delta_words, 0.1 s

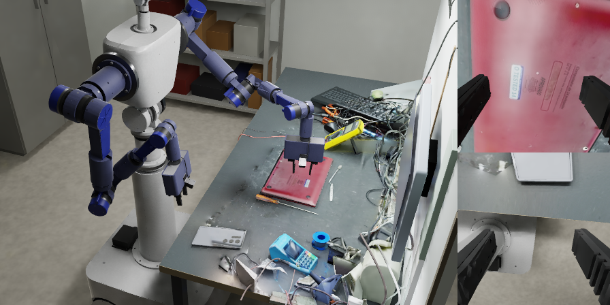R -162 1108 1344, 11 99 -3, -25 0 -97, 51. L 289 1168 1580, 0 100 0, -98 0 19, 57. Base. Head 0 36. Camera 1272, 0 56 83, 100 0 0

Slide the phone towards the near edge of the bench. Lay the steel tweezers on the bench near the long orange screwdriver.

R right 0 close 1 L right 0 tipaway 0 close 1 B510500500
